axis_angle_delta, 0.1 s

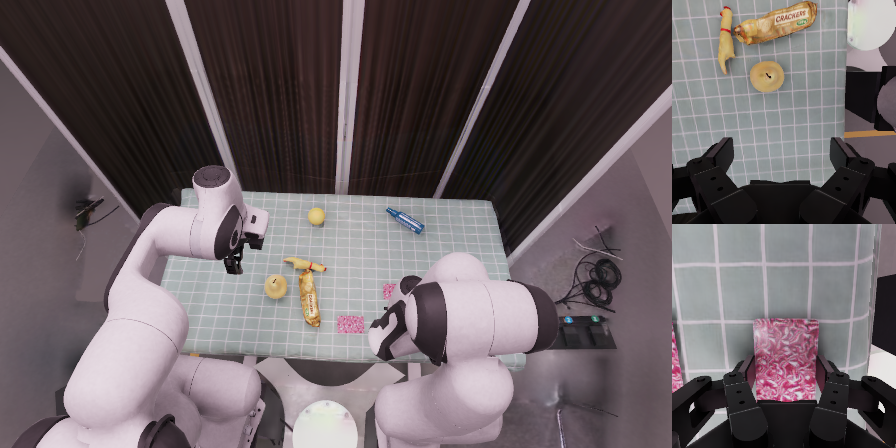R 265 -205 16, -2 -1 -100, -100 -6 2, 52. L 325 240 306, -3 0 -100, -100 1 3, 85. Camera -94 -30 1222, 51 3 -86, 10 -99 2

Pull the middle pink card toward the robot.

right position: 0.9 0.0 0.2; rotation: 0.07 -1.00 -0.02 0.6; gripper: 5.3
